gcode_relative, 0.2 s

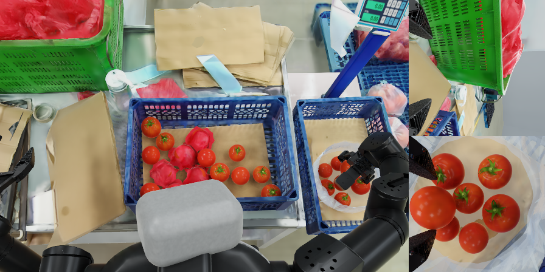R 402 -595 97, 12 -13 -98, 76 65 1, 81. L 377 455 509, 90 -34 -26, -35 -94 1, 92. Camera 12 -26 1397, 38 -1 -92, -2 -100 1

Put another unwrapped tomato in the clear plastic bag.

T1 G91 G1 X-1.2 Y0.7 Z12.8 A0.0 B0.0 C0.0 S80.8
